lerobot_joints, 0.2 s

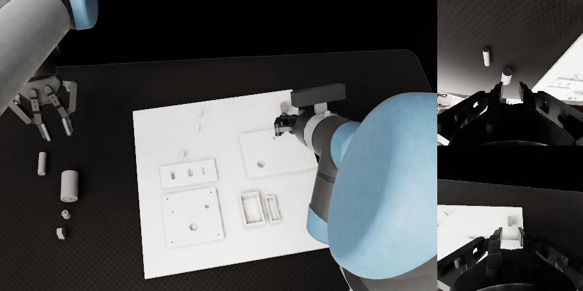R joints -192 -58 128 -202 -74 -17, 624 -174 63, 69 14 -71, 20 -98 0, 31. L joints -182 -50 71 -74 -102 -16, 577 309 103, -60 -19 -78, 32 -95 -1, 31. Camera 153 -8 760, 50 0 -87, -1 -100 0
{"right_j1.pos": -192.2, "right_j2.pos": -58.5, "right_j3.pos": 127.7, "right_j4.pos": -201.6, "right_j5.pos": -73.6, "right_j6.pos": -17.1, "right_grip.pos": 37, "left_j1.pos": -182.2, "left_j2.pos": -49.8, "left_j3.pos": 70.8, "left_j4.pos": -73.8, "left_j5.pos": -102.4, "left_j6.pos": -16.4, "left_grip.pos": 36}

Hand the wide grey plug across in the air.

{"right_j1.pos": -191.8, "right_j2.pos": -56.9, "right_j3.pos": 126.4, "right_j4.pos": -202.0, "right_j5.pos": -73.8, "right_j6.pos": -16.8, "right_grip.pos": 37, "left_j1.pos": -182.3, "left_j2.pos": -49.9, "left_j3.pos": 70.8, "left_j4.pos": -73.8, "left_j5.pos": -102.5, "left_j6.pos": -16.4, "left_grip.pos": 36}
